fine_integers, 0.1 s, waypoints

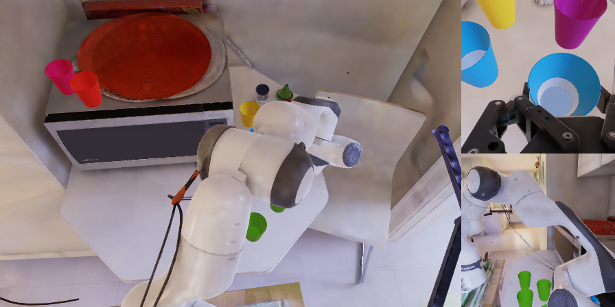R 604 -398 62, 68 18 -71, 26 -97 0, 75. Camera -96 -73 1093, 54 -7 -84, -13 -99 0
60378,-39794,6234,-27947,-3639,-11493,7529

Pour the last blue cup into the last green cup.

60286,-39604,6210,-27928,-3648,-11452,8797
